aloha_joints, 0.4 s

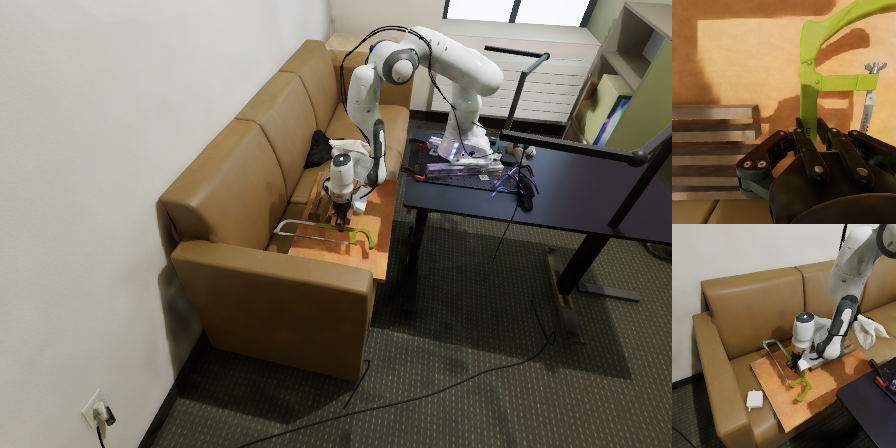R joints 26 65 4 -110 -37 173 62, 408 299 109, -2 -1 -100, -1 100 -1, 26. Camera 151 1418 1197, 18 -71 -68, -97 -25 0
[0.460, 1.129, 0.073, -1.927, -0.641, 3.024, 1.090, 0.29]

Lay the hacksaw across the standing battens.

[0.334, 1.005, 0.034, -2.106, -0.696, 3.092, 0.994, 0.11]
